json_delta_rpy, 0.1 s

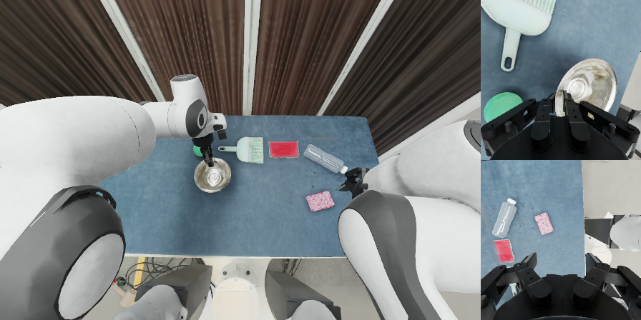R 327 -249 298, -2 -1 -100, -100 1 2, 85. L 501 142 87, -35 -13 -93, -88 -30 37, 8. Camera 223 -1 800, 38 4 -92, 9 -100 -1

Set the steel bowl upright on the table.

{"left": {"position": {"x": -3.8, "y": -13.6, "z": -3.2}, "grip": 0.00}}
